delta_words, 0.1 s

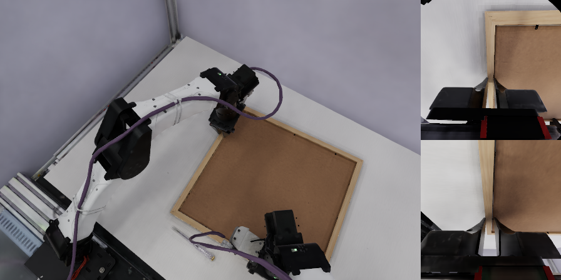R 169 731 9, -4 100 2, 50 0 86, 21. L 42 729 402, 14 96 23, 87 0 -50, 15. Camera 756, 0 89 45, 100 0 0

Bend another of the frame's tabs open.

R left 1 down 4 near 2 tipaway 6 tipright 4 close 21 L left 12 down 24 near 13 tipnear 4 tipleft 4 close 15
